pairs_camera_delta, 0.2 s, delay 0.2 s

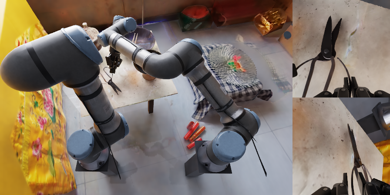R -212 -165 1076, -17 97 16, -51 5 -86, 20. L -296 -104 1059, 46 54 70, -64 75 -15, 8. Camera 918, -1 -50 -87

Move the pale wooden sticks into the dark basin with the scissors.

R: position x=+8 y=-7 z=-5 grip=-1 | L: position x=-1 y=+5 z=+15 rotation rx=-7.4 ry=+0.4 rz=-0.7 grip=-8
